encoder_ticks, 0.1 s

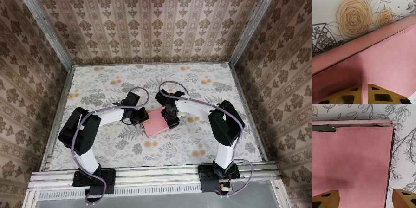R joints 41 107 74 -52 1 106, 272 -77 53, 7 3 -100, -91 -40 -8, 48. L joints -31 101 54 -15 23 -51, 296 48 41, 15 -55 -82, 19 -80 57, 0. Camera -146 25 935, 52 -3 -86, -5 -100 1
2511,3264,2884,1457,2063,3257,48,1692,3199,2661,1878,2307,1473,0

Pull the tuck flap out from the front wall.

2511,3266,2881,1466,2065,3260,48,1692,3210,2648,1867,2300,1477,0
